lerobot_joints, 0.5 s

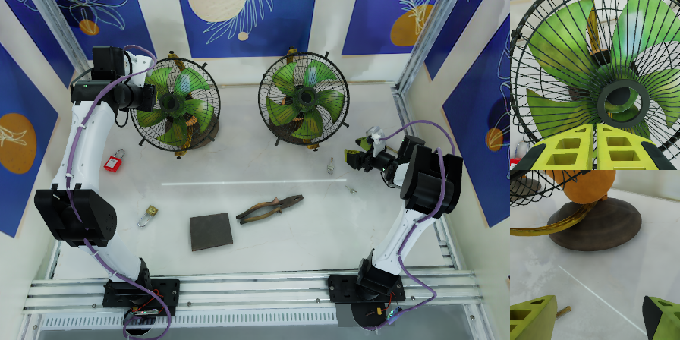R joints -23 113 46 31 -61 -27, 427 -326 69, 70 65 -29, 66 -75 -8, 57. L joints -1 97 103 -53 10 11, 455 270 293, 66 -17 -73, -25 -97 0, 0. Camera -178 -13 962, 51 0 -86, -2 -100 -2
{"right_j1.pos": -23.0, "right_j2.pos": 112.7, "right_j3.pos": 45.8, "right_j4.pos": 31.0, "right_j5.pos": -60.9, "right_j6.pos": -27.4, "right_grip.pos": 61, "left_j1.pos": -0.9, "left_j2.pos": 96.7, "left_j3.pos": 102.6, "left_j4.pos": -52.7, "left_j5.pos": 9.8, "left_j6.pos": 10.7, "left_grip.pos": 0}

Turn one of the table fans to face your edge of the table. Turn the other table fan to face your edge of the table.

{"right_j1.pos": 4.3, "right_j2.pos": 81.1, "right_j3.pos": 11.8, "right_j4.pos": 49.5, "right_j5.pos": -16.5, "right_j6.pos": -5.0, "right_grip.pos": 63, "left_j1.pos": -0.9, "left_j2.pos": 96.7, "left_j3.pos": 102.6, "left_j4.pos": -52.7, "left_j5.pos": 9.8, "left_j6.pos": 10.7, "left_grip.pos": 0}
